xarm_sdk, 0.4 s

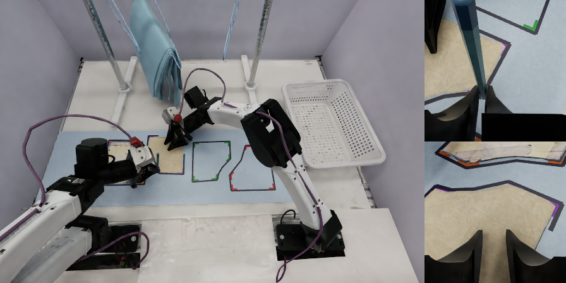R 308 147 22, -50 83 -26, 86 52 0, 24. L 200 168 66, 38 -78 -49, -90 -44 0, 7. Camera -10 7 692, 44 -3 -90, -1 -100 3
right.set_servo_cartesian([307.6, 146.7, 22.4, -179.9, -74.9, 121.0])
right.set_gripper_position(222)
left.set_servo_cartesian([200.3, 168.2, 66.1, 179.6, -60.6, -63.7])
left.set_gripper_position(64)

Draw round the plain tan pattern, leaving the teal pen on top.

right.set_servo_cartesian([313.0, 151.6, 48.6, -189.6, -75.0, 130.4])
right.set_gripper_position(225)
left.set_servo_cartesian([199.9, 167.3, 67.2, 179.4, -60.8, -63.8])
left.set_gripper_position(0)
